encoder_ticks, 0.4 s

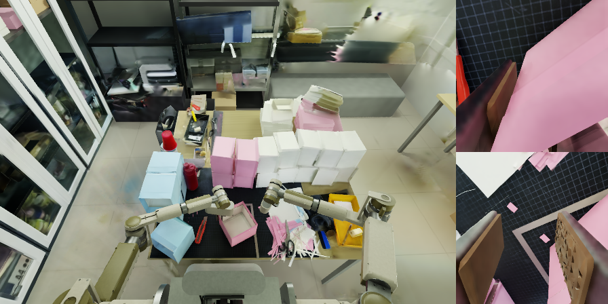R joints -14 63 -91 -111 -79 2, 539 -213 160, 17 1 -99, -89 44 -14, 34. L joints 21 93 -62 -71 81 -58, 503 36 82, 0 -1 -100, -14 -99 0, 16. Camera -59 -9 1301, 65 0 -76, 0 -100 0
1884,2761,1011,780,1146,2069,34,2291,3104,1342,1245,2967,1388,16

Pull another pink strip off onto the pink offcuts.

1940,2827,1099,888,1144,1846,34,2291,3104,1342,1245,2967,1388,13
